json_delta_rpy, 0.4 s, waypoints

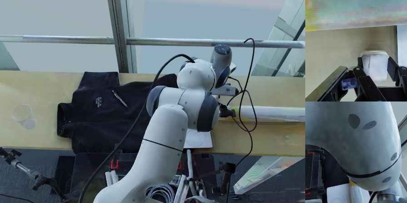R 675 -313 47, -1 -8 -100, 6 100 -8, 42. Camera -124 -38 1263, 52 3 -85, 5 -100 0

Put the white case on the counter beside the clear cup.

{"arm": {"position": {"x": -4.7, "y": 58.1, "z": 87.7}, "rotation": {"roll": -0.4, "pitch": 0.0, "yaw": 5.9}, "grip": 0.03}}
